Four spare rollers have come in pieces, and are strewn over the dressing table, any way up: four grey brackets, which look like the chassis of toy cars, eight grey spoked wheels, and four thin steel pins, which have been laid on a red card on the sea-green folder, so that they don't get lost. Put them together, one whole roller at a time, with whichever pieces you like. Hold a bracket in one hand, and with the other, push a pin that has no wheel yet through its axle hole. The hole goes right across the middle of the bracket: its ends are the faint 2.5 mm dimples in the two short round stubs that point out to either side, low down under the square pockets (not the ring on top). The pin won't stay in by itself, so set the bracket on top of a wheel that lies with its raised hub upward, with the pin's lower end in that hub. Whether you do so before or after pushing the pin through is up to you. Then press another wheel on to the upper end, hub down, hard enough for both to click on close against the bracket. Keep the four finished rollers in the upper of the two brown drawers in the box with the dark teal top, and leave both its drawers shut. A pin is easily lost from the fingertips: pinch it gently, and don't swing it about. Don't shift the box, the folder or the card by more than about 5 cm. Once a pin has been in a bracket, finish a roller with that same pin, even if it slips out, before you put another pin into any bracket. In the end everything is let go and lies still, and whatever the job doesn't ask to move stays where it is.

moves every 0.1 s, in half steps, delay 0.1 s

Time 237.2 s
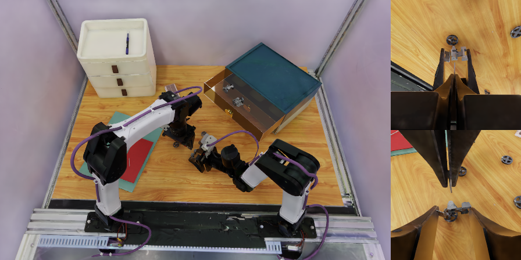C560 R494730355418525552553501585045 L491717357502600502553497585000

R502528493502498493500 L504542486498498507500
R500524494502498493500 L502538487496498508500
R500520494502498495500 L502532489496498508500
R500520494502498495500 L501528491496498508500
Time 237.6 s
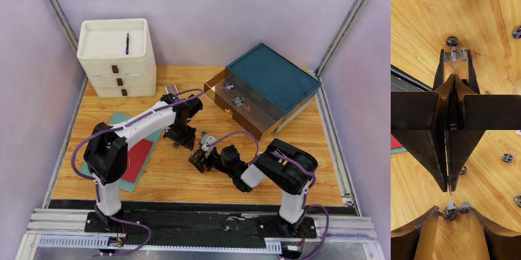C560 R494731356418526552554501584045 L492719356502600503553497585000

R499520492502496495500 L501528489496498508500
R499520492502496495500 L501528489496498508500
R499518492502496495500 L501528489496498508500
R501510496 L501526489496498508500
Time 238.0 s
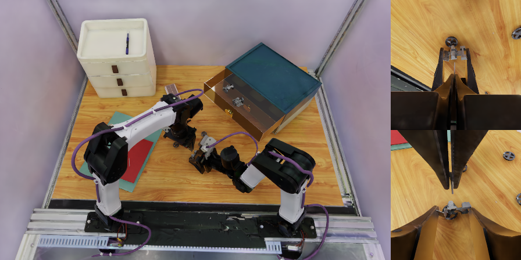C560 R494734355418527551553499585045 L492720356501600503553497585000

L497520492498498505500
L497508497
hold
hold
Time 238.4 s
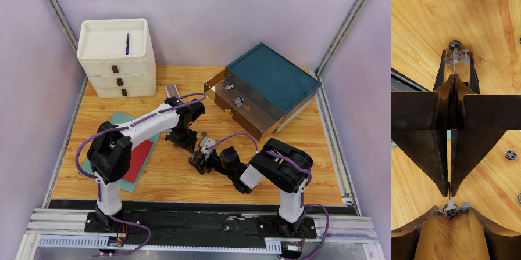C560 R494734355418526551552498585045 L492723355498600501552500585000

L500496500
L500496500
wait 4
L500496500
L500496500
L502498499
L504500499
L506504498
L508506497
L508504497
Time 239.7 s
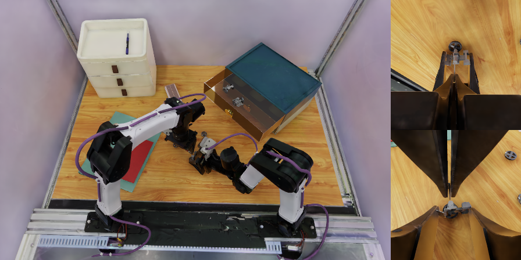C560 R494734355418526551552498585045 L492724355498600501552500585000

L506502500
L504500501
L504500501
L504500501
L504500501
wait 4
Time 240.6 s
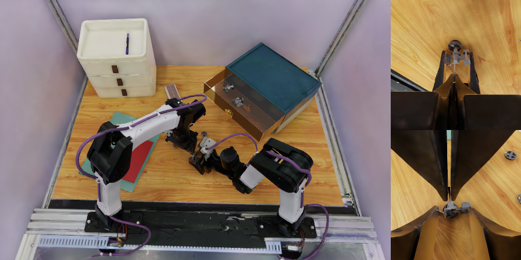C560 R494734355418526551552498585045 L492724354498600502552499585000

L503506501
L503510501
L503510501
L500510500
L499510496
L497510497
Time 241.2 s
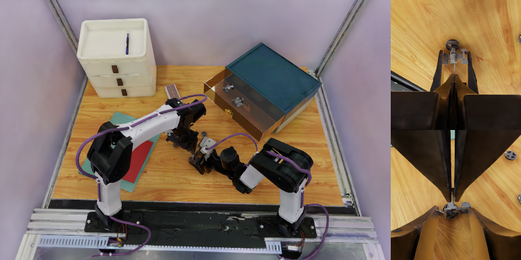C560 R494734355418526551552498585045 L493724355500600503552498585000

L496510495
L496510495
L496510495
L497506497
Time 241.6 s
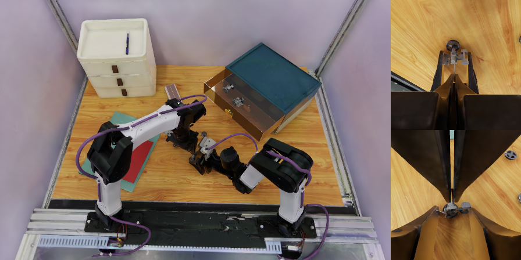C560 R494734355418527551552498585045 L493725355499600502552499585000

hold
hold
R498496501
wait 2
R499496503
R499496504 L499500498
R499496503
R499496503
R496496501
R499496503
R496496501
R498496501
R496496501
R499496503
R499496503
R498496501
R496496501
R496496501
R498496501
R496496501 L501498497
R496496501 L501496497
R496496501
R497496503
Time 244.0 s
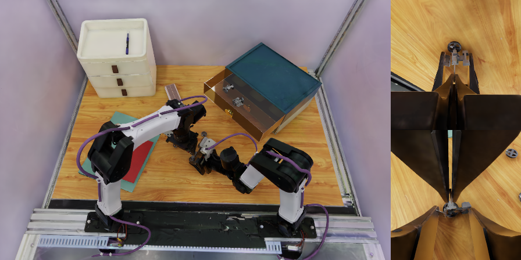C560 R494735354418527551552498585045 L493725354499600502553499585000

R497496503
R497496503
R496496501
R497496503
R499496503
R499496503
R498496501
R498496501
R499496503
R499496503
R498496501
R499496498 L498498501
R501498497 L497498503
L497498503
L497498503
L497498503
L497498503
L496498501
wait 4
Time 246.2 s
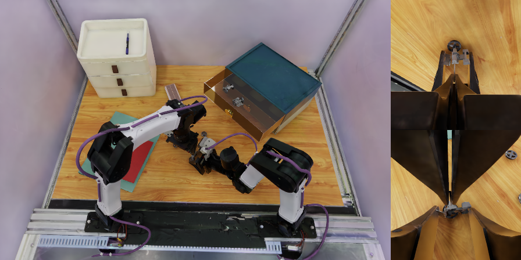C560 R494734355418527551552498585045 L493725354499600502552498585000

R503502497
R503502497
R503502497
R504502499
R504502499 L496502501
L495502504
L495502504
L495502504
L495502504
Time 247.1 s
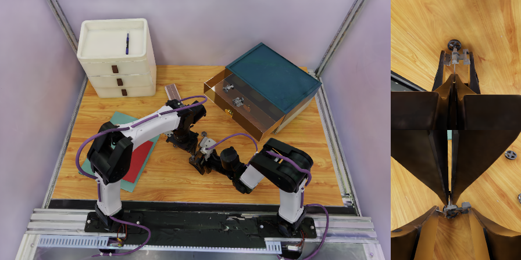C560 R494734355418526551552498585045 L493725354500600502553499585000

L495502504
L495502504
L495502504
L495502504
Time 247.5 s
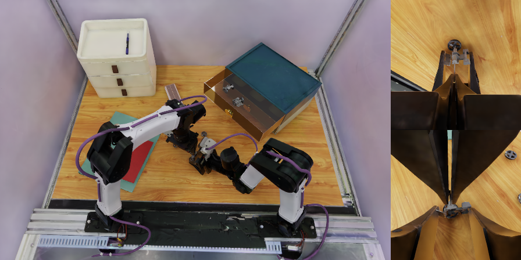C560 R494734355418527551552498585045 L493725354500600502553499585000

L497502503
L496502501
L500502500
hold
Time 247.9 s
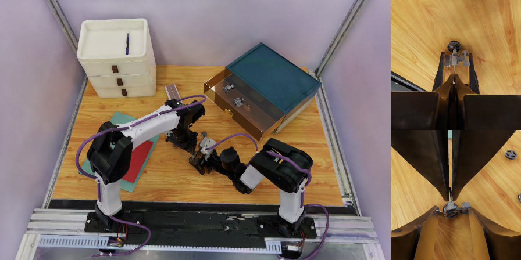C560 R494734355418527551552498585045 L492725355500600502553499585000

R498500501
R497500503 L501504497
L501504497
L501502497
R496500501 L504502499
R496500501 L504502499
R497500503 L504502499
R497498503
R497498503
R497498503
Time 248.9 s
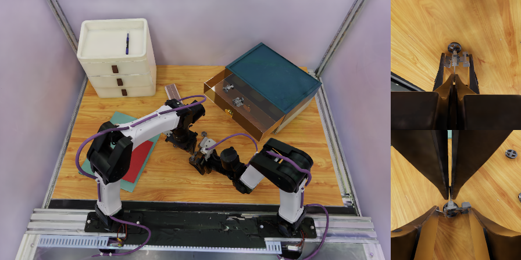C560 R494734354418527551552498585045 L492725355499600502553499585000

R497498503
R497498503
R497498503
hold
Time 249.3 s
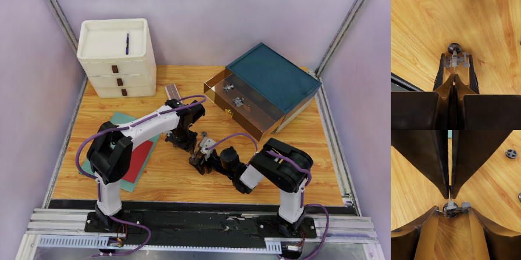C560 R494734355418527551552498585045 L492725355498600503553499585000

L504500499
L504500499
L504500499
L505500496
L507500495
L507500495
L507500495
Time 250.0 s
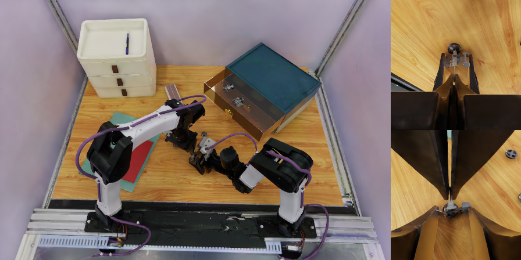C560 R494734355418527551552498585045 L492725355498600503552499585000

L507500495
L505500496
L505500496
L504500499
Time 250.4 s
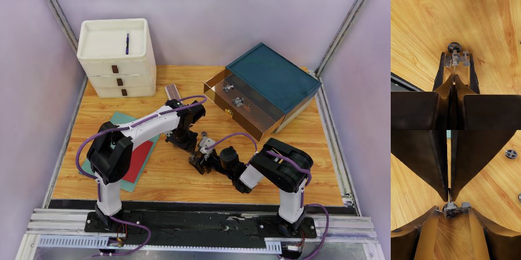C560 R494734355418527551552498585045 L492725355499600503552499585000

hold
hold
R501500497
L501500502
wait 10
R501502497
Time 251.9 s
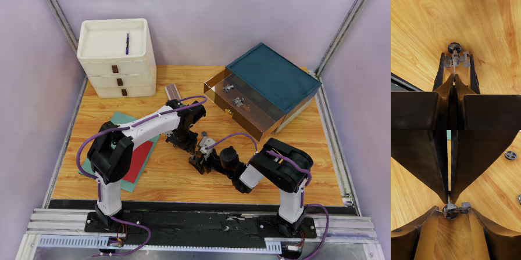C560 R494734355418527551552498585045 L492726355498600502552499585000

R501504497
R501504497
R501504497
R501504497
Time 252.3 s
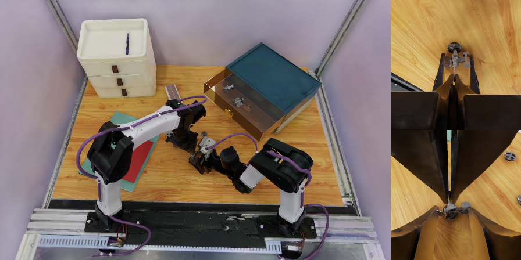C560 R494733355418526551553498585045 L492725355498600502552499585000

R501504497 L501506502
R501506497 L500512500
R499508498 L500518500
R499510496 L499524498
R499510496 L497528497
R499510498 L496534495
R499510498 L497528497
R499510498 L497522497
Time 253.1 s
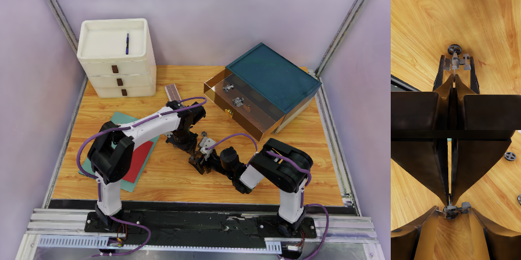C560 R494734355418526551553498585045 L492728355498600502552499585000

R500510500 L497518497
R500508500 L497516497
R500508500 L497516497
R499506498 L497514497
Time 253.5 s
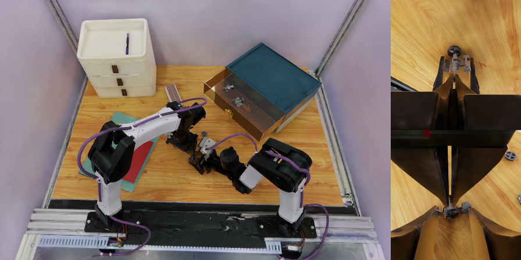C560 R494734355418526551553498585045 L492728355498600502552499585000

R500504500 L497512497
L497508499
L497504499
hold
